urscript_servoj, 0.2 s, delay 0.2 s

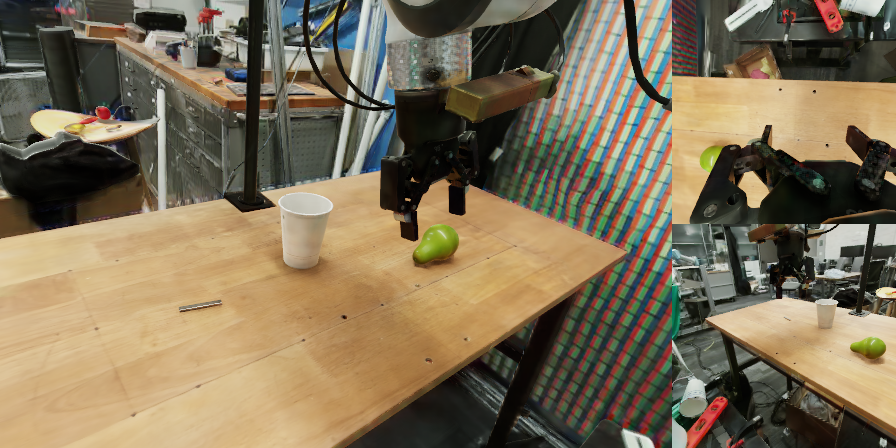R joints -1 -12 3 -131 -8 107 1, 422 -17 169, -20 -15 -97, -8 99 -13, 85. Camera 128 382 394, 69 -57 -44, -59 -80 11
servoj([-0.0136, -0.2180, 0.0524, -2.2883, -0.1455, 1.8655, 0.0152])
rq_move(0)

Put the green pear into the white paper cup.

servoj([0.0042, -0.0779, 0.0549, -2.2246, -0.4230, 1.9778, -0.4013])
